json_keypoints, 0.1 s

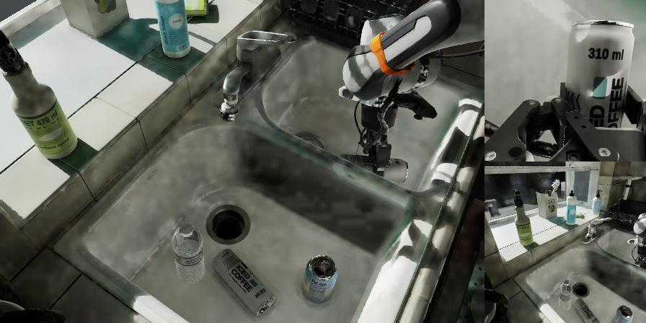R 344 -164 -107, -32 29 -90, -43 80 41, 56. Camera 305 477 668, 33 -50 -80, -84 -55 0
{"arm": {"points": [381.9, -199.6, 1.6, 360.3, -195.0, -122.3, 327.7, -133.7, -91.0]}}

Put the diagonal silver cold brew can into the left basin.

{"arm": {"points": [383.9, -202.7, 6.0, 359.6, -199.5, -117.5, 327.9, -137.8, -86.2]}}
